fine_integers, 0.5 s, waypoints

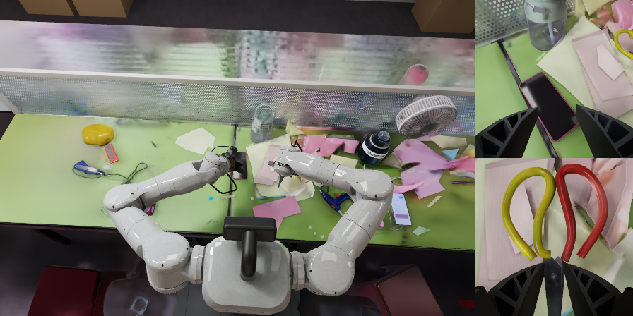R 473 -167 85, 31 -12 -94, -35 -94 0, 21. L 492 50 140, 57 -33 -76, -50 -86 0, 50. Camera -131 25 1212, 51 2 -86, 5 -100 1
47276,-16673,8476,29898,-5389,5147,2136,49207,4967,13978,26870,-7221,10025,5027

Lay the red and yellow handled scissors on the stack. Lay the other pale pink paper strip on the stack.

51772,-14204,7603,30215,-4360,5270,0,47402,11668,15424,26931,-7204,10071,5040
